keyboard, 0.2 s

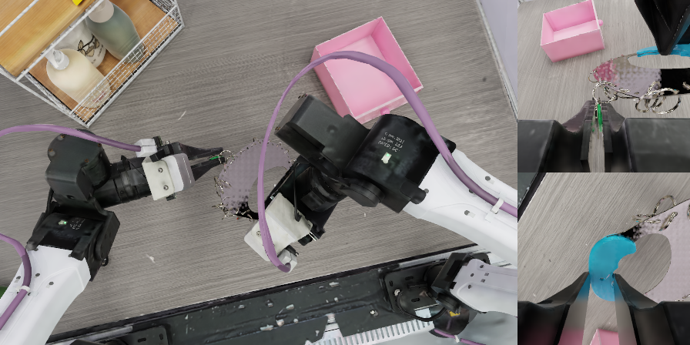R 44 592 62, -47 83 -30, -72 -17 67, 28. L -68 575 130, 93 19 31, 28 19 -94, 5. Camera 764, 0 98 18, 100 0 0

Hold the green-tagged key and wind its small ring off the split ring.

R> a2 f1 s3 j6 x28 L> a2 r12 s3 i3 e2 j5 x5
